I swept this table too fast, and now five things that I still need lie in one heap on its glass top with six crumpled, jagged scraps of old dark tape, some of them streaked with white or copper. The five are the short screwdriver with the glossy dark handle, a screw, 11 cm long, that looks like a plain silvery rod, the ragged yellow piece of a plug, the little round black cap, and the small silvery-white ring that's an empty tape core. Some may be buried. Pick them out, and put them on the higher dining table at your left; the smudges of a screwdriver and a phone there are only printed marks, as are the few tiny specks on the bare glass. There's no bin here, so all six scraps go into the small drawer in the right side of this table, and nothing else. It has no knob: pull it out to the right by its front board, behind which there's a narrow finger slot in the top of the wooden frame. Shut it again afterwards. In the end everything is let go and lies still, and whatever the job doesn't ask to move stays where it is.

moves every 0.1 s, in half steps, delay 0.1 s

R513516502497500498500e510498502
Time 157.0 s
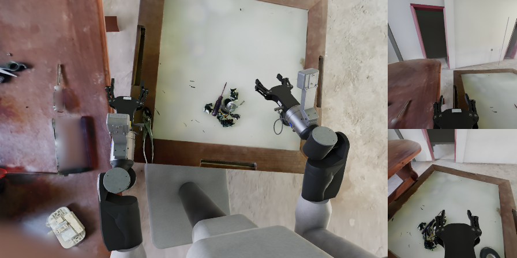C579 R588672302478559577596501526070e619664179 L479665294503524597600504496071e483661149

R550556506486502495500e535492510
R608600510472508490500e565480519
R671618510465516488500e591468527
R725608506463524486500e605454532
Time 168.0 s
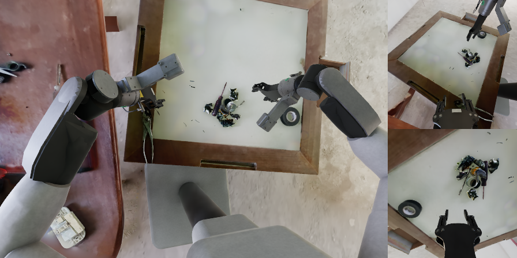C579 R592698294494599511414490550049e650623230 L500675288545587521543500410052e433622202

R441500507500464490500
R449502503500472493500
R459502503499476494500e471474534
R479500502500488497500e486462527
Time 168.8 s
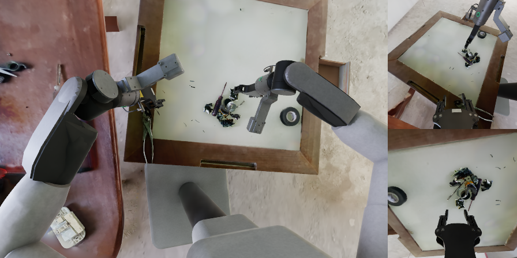C579 R577698295499600509402497520049e639617241 L500675288545587521543500410052e433622202

R485500504500492497500e486460524
R490496510503492495500
R487496505502492497500
R488500504500492497500
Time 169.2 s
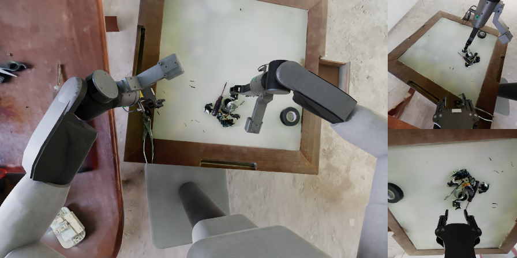C579 R574698294500600509401499514049e636612245 L500675288545587521543500410052e433622202

R495500504e488474514
Re496474509
R504494508
R499498504
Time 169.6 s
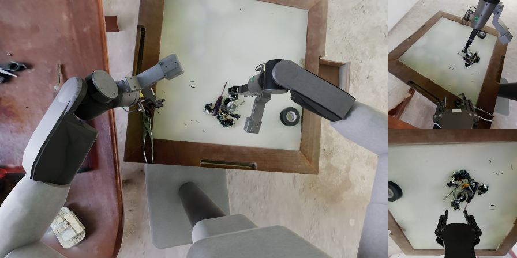C579 R573699294500600508401500511049e635610246 L500675288545587521543500410052e433622202

hold
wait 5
R499516502
R500534503
R502546497
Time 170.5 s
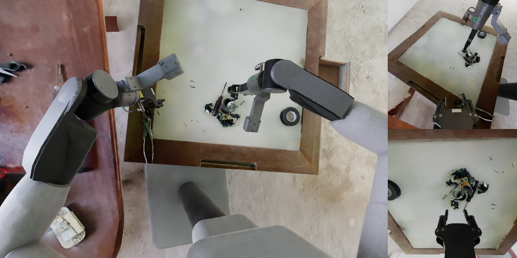C579 R572699296501600509401500511049e634610246 L500675288545587521543500410052e433622202

R502548497e485500507
R500540497e484496509
R503530502
R502524501
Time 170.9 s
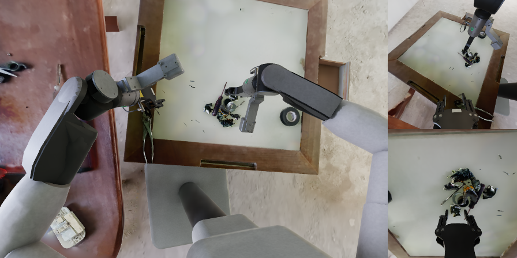C579 R572708296501600509401500511049e631611247 L500675288545587521543500410052e433622202

R501524496
R501514496500500500495
R500506497500500500495
R500504497500500500490
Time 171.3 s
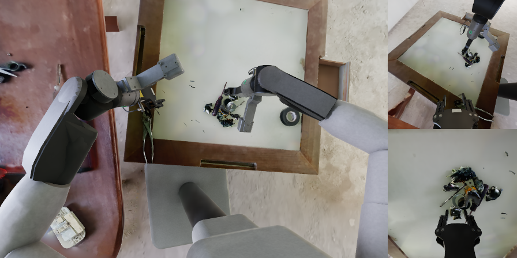C579 R572712296501600509401500511048e630612248 L500675288545587521543500410052e433622202

R501502496500500500490
R501502496500500500490
R501502496498500499490
R501502498498500499490
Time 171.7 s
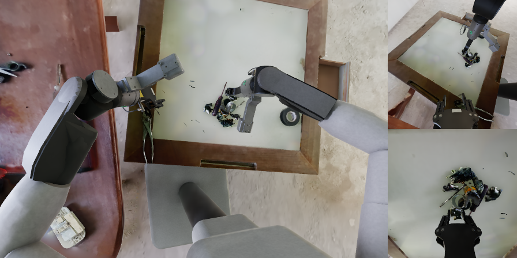C579 R572712296501600509401500511034e630612248 L500675288545587521543500410052e433622202

R501502498500500500490
R501502498500500500495
R501502498500500500495
R501484498500500500495
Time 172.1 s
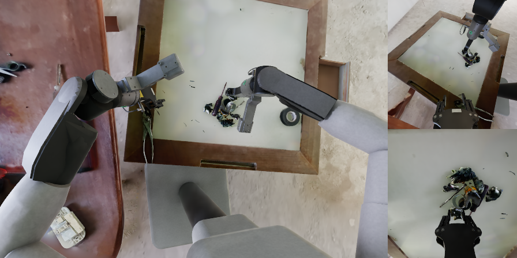C579 R572712296501600509401500511033e631612248 L500675288545587521543500410052e433622202

R501466498500500500505
R503432507502504501500e515454503
R505410511500506503500e519440504
R534408524502518501500
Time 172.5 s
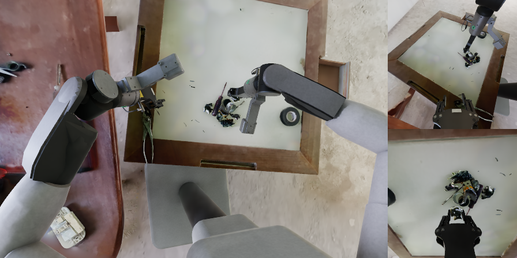C579 R573706294501600507401500512033e632609248 L500675288545587521543500410052e433622202

R557416530500530503500
R566424534501536506500
R565428533500538507500
R539456520499522504500e521462488
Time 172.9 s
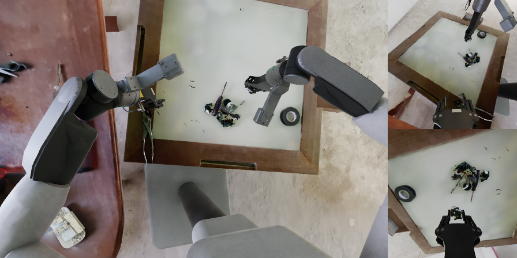C579 R584688299500600506406498534033e640600245 L500675288545587521543500410052e433622202

R514482515503508502500e504472498
R503492507
R498494503
R500496503
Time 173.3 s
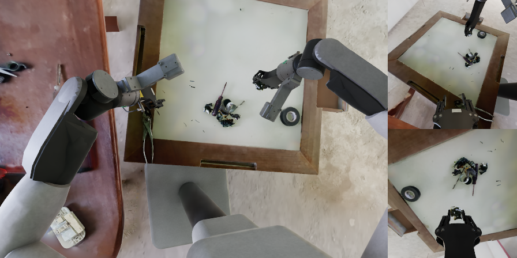C579 R587685300498600506408496540033e643596243 L500675288545587521543500410052e433622202

R500496503
hold
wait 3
R515506510500506500500e504502498
R556520535503528507500e519510487
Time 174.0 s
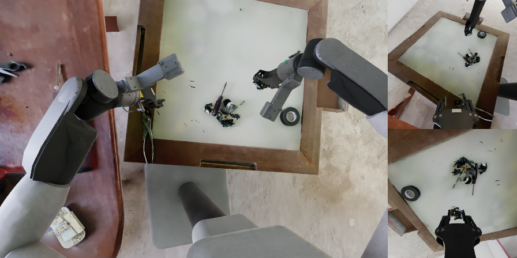C579 R587684301498600507409496540033e644596243 L500675288545587521543500410052e433622202

R623540562505556513500e539520469
R696554576507576515500e554526455
R755556572512588511500e558526445
R792550546519590504500e557522440
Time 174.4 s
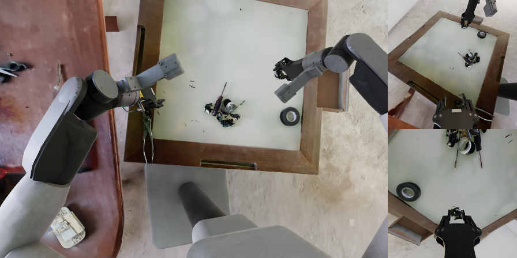C579 R615692315493599515434484573033e650599237 L500675288545587521543500410052e433622202

R798538514520580497500e552516439
R757524485515564493500e539512452
R667510481509540494500e522508469
R567504488504516498500e509504487
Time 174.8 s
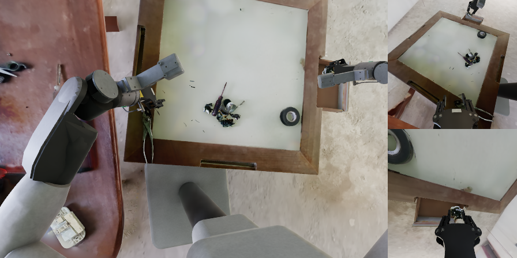C579 R669698318506596529477473594033e660602227 L500675288545587521543500410052e433622202

R511502498
hold
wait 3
R499524502
R499546502
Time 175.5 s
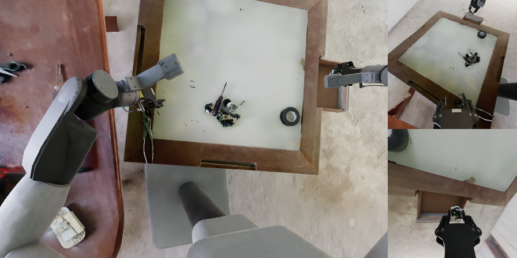C579 R674698318507595530481472594033e660603226 L500675288545587521543500410052e433622202

R498560499
R500562500
R500562500
R500562500
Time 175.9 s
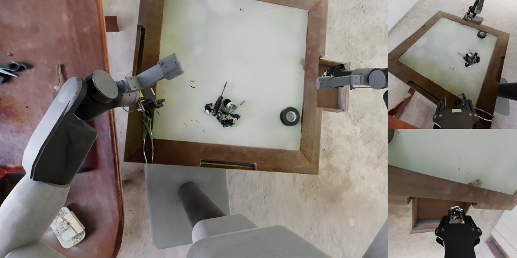C579 R674709319507595530481472594033e656608229 L500675288545587521543500410052e433622202

R498564499
R498564499
R498540499498498499514
R500514497498500499514
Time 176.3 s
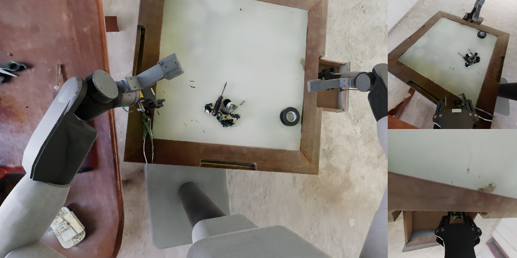C579 R674720319507595530481472594035e649615234 L500675288545587521543500410052e433622202

R502502501498500499510
hold
hold
hold
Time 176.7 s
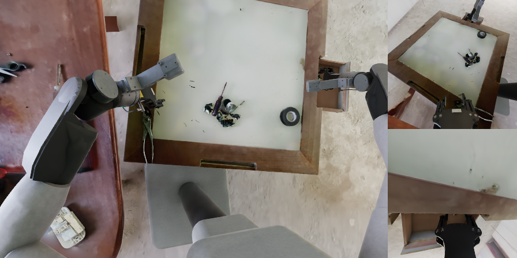C579 R674721319507595529481473594046e648616234 L500675288545587521543500410052e433622202

hold
R498476496
R498452496
R503420500
R503404500
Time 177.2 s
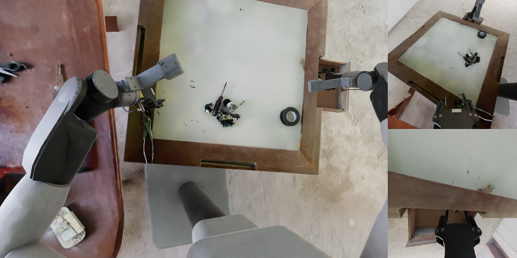C579 R673716318508596528480474595046e653612232 L500675288545587521543500410052e433622202

R488406496504512505500
R477416491505524511500
R466432489502526514500
R468444490502528511500
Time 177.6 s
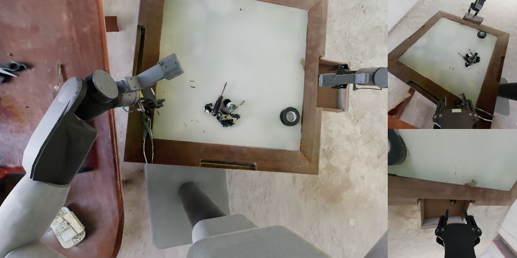C579 R670699315507596527493473596046e661603224 L500675288545587521543500410052e433622202

R466450489502528511500
R465450488502528514500
R482466495503516507500
R497486500
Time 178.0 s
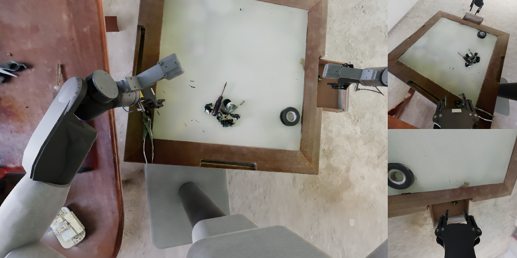C579 R663690312504596527514473595046e665599219 L500675288545587521543500410052e433622202

R502496501
R503496502
R503496502
R503496502
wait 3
R471504504499498504500e495502507
R389518508496492509500e484508526
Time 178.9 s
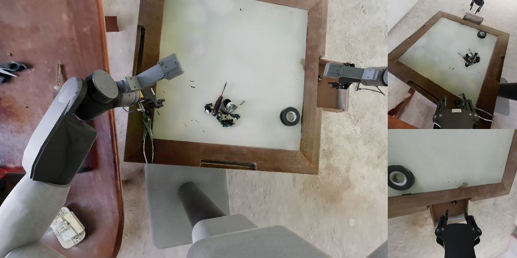C579 R663689312504596527515472595046e665599218 L500675288545587521543500410052e433622202

R279534501492484519500e467518550
R191542471486474524500e451528566
R300526468490480515500e467520543
R291522436486478517500e461522541
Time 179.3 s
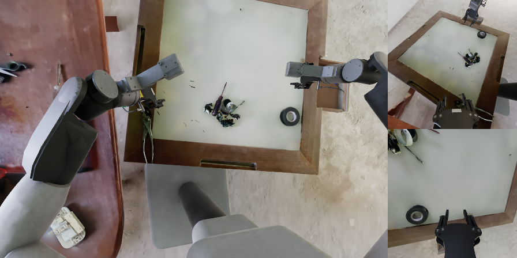C579 R621694311490597521509480598046e658603228 L500675288545587521543500410052e433622202

R245522390477480518500e446530553
R299514410482478515500e457524541
R345506404485480511500e461522531
R350500387481484509500e459524530
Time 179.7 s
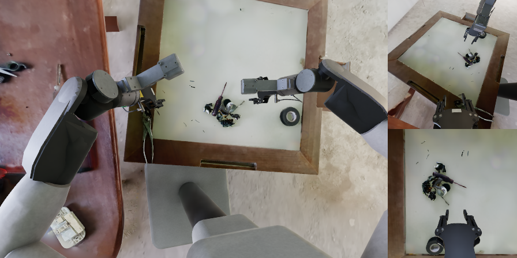C579 R582697294479597508499492600046e650607236 L500675288545587521543500410052e433622202

R368498393484480509500e462522527
R447500453492492504500e483510510
R486502488
R497500498
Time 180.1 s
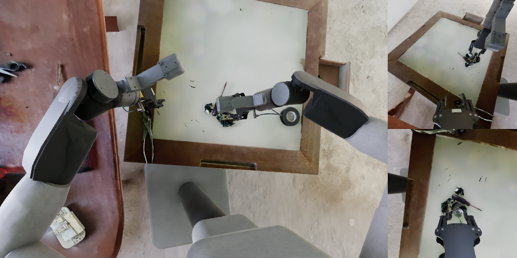C579 R564697280475597498491500600046e645610239 L500675288545587521543500410052e433622202

R497500498
R498502496
R497502498
R497500498
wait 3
R498518499
R496536499
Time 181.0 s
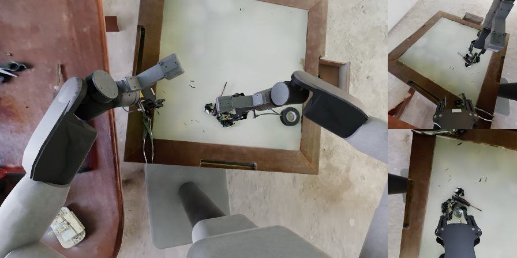C579 R563697279474597497491500600046e645610239 L500675288545587521543500410052e433622202

R500542497
R500538497
R501530498
R500526497
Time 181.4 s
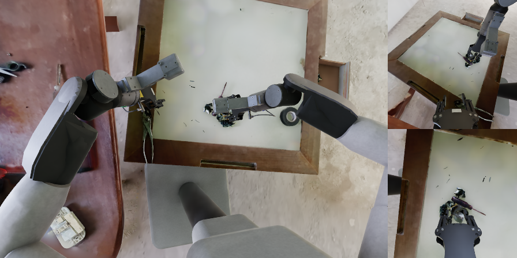C579 R562704279474597497491500600046e643613240 L500675288545587521543500410052e433622202

R501516498501498498495
R501508498501498498495
R502502501500500500490
R502502501500500500490
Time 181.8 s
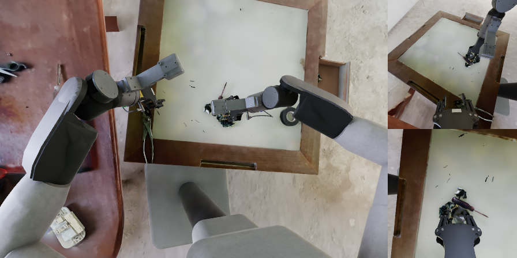C579 R562707279474597497490500600041e643614240 L500675288545587521543500410052e433622202

R502502501500500500490
R500500500500500500490
R500500500500500500490
R500500500500500500495
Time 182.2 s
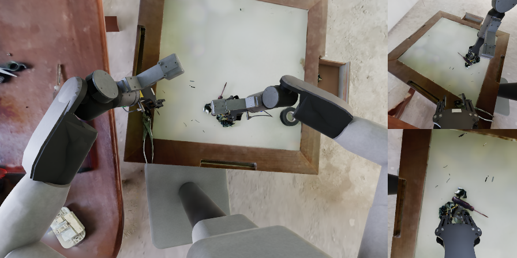C579 R562707279474597497490500600034e643614240 L500675288545587521543500410052e433622202

R500500500500500500495
R500484500500500500495
R500468500500500500505
R512446504501504498500
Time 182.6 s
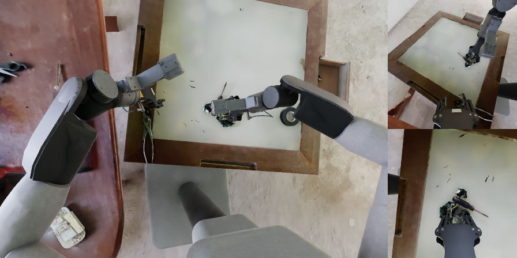C579 R562705279475597497490501600034e643614240 L500675288545587521543500410052e433622202

R524434504501510498500
R551430507501522498500
R577434508501530496500
R590438512502534494500
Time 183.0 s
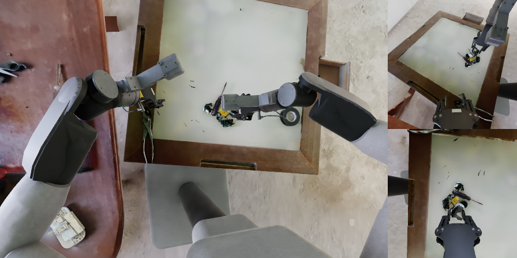C579 R570693279477597499502501600035e649608236 L500675288545587521543500410052e433622202

R587438508502534494500
R551462507502520497500
R515484506
R500496500
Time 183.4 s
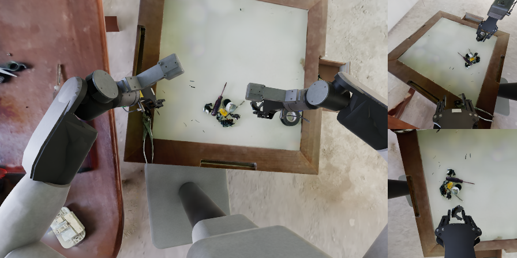C579 R583685280480598504520500598034e658604229 L500675288545587521543500410052e433622202

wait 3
R518504513502504497500e502496497
R572524548507512490500e510492490
R650548586513524482500e519488477
R729560605518534474500e527484465
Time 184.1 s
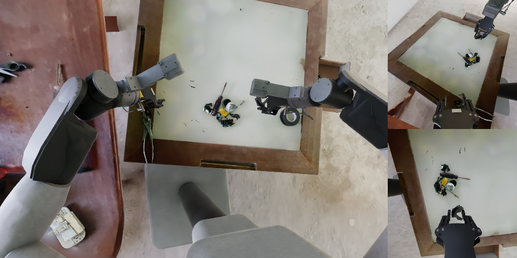C579 R593688287485598508525496597034e659603227 L500675288545587521543500410052e433622202

R791560594520538468500e531480459
R830546566519540462500e531480453
R704522526510524475500e517490473
R699508502509520477500e517490473
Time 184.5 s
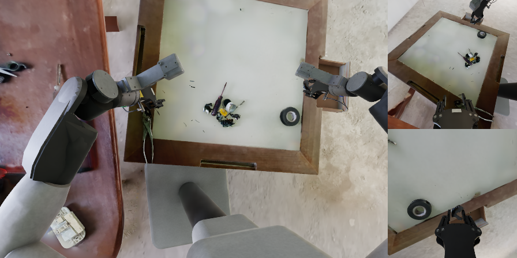C579 R647698304510597523544475586034e665599219 L500675288545587521543500410052e433622202

R739502494513520470500e519490467
R760496470509526467500e519490462
R652494472504514481500e509496480
R560494488503506492500e503498492
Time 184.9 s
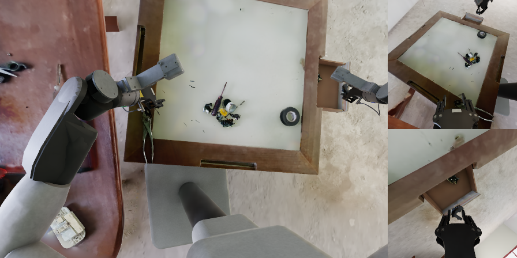C579 R687698302529592527548462579034e667598214 L500675288545587521543500410052e433622202

R512498496
hold
hold
hold
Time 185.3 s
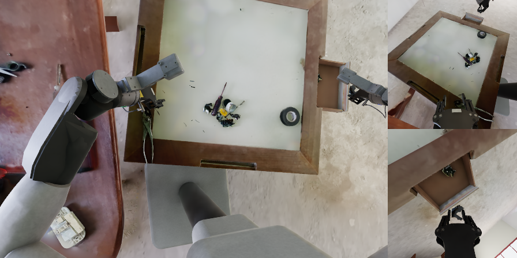C579 R694698301533590527549459577034e668597213 L500675288545587521543500410052e433622202

L509504501500502500500e503502502
L533514506501510498500e515510518
L567526513501520496500e531518539
L600536511501530496500e547522558
L625544510501538498500e564522572
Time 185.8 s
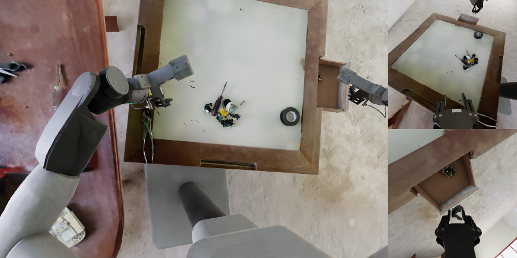C579 R694698300533590527549459577034e668597213 L509679290548586517533500406052e438624207

L643548502502546501500e579520582
L654548493504552505500e594512585
L654548483506556509500e603502582
L644546476508560513500e610494577
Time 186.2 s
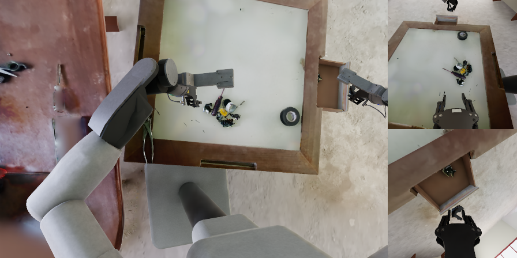C579 R694698300533590527549459577034e668597213 L538689290550587503500503400052e454627223

L624542472512558518500e612486566
L606534474512556521500e609478554
L585528476512550521500e601476544
L562520485512542521500e584476530
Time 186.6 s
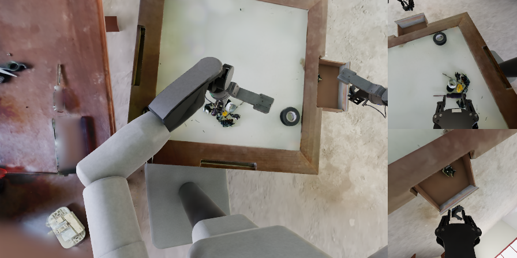C579 R694698300533590527549459577034e668597213 L560696285539592492462508408052e474625235

L541514490510532517500e565480519
L525506496508518510500e539486510
L507504497504506505500e514494505
L500502500
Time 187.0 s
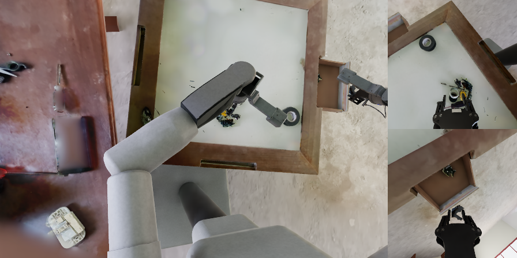C579 R694698300533590527549459577034e668597213 L570699282526596491441509419052e487622240

hold
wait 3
R502518501 L503506500500498503495
R503536502 L504512498500494507495
R503548500 L505520496499492509495
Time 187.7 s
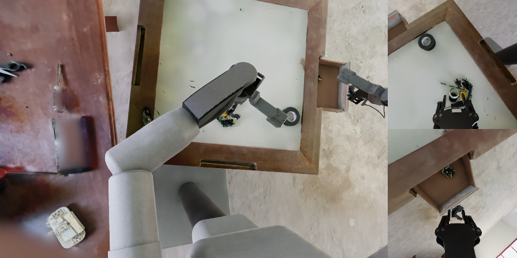C579 R694700301533590528549459577034e668598214 L570700283524597492442508419049e489621240

R503550500 L506526495500492507500e520486507
R503552500 L503526495501496506500e514484508
R506550499 L494522501
R504550498 L497518500
